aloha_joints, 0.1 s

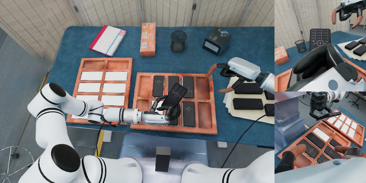R joints 44 -63 -11 -70 -108 82 56, 361 -198 249, -31 78 -54, 80 52 30, 65, tips -6 81 134, -13 139 147, -18 83 83, -33 84 73, -48 86 62. L joints -52 -94 2 -78 132 69 90, 288 -30 213, 84 -50 -19, -53 -84 -15, 54, tips 11 86 127, 27 131 147, 33 80 94, 46 78 77, 62 74 66. Camera 3 2 889, 43 15 -89, 9 -99 -12
[-0.902, -1.636, 0.027, -1.360, 2.307, 1.199, 1.574, 0.55, 0.011, 0.086, 0.127, 0.027, 0.131, 0.147, 0.033, 0.080, 0.094, 0.046, 0.078, 0.077, 0.062, 0.074, 0.066, 0.766, -1.107, -0.192, -1.220, -1.891, 1.429, 0.979, 0.63, -0.006, 0.081, 0.134, -0.013, 0.139, 0.147, -0.018, 0.083, 0.083, -0.033, 0.084, 0.073, -0.048, 0.086, 0.062]

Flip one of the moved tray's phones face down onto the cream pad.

[-0.967, -1.639, 0.010, -1.267, 2.376, 1.289, 1.570, 0.33, 0.011, 0.086, 0.127, 0.027, 0.131, 0.147, 0.033, 0.080, 0.094, 0.046, 0.078, 0.077, 0.062, 0.074, 0.066, 0.819, -1.151, -0.194, -1.140, -1.934, 1.498, 1.141, 0.71, -0.006, 0.082, 0.133, -0.013, 0.138, 0.147, -0.018, 0.083, 0.083, -0.033, 0.084, 0.073, -0.048, 0.086, 0.062]
